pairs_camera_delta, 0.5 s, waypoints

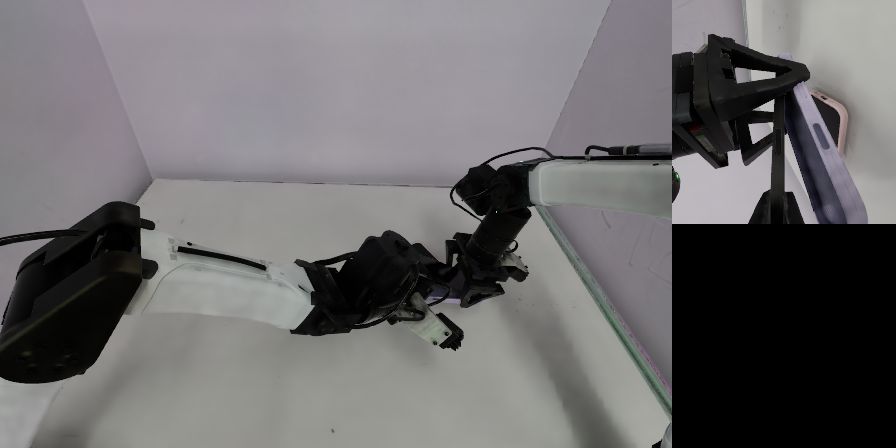R 234 118 666, -23 75 62, -8 -65 76, 75. L 154 97 596, 69 -2 73, -49 72 49, 8. Camera 594, 1 -76 -66

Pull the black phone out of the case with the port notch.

R: position x=-6 y=+1 z=-3 rotation rx=-1.4 ry=-0.5 rz=+1.4 grip=-41 | L: position x=-7 y=-24 z=-30 rotation rx=+0.4 ry=-6.9 rz=+4.2 grip=-8
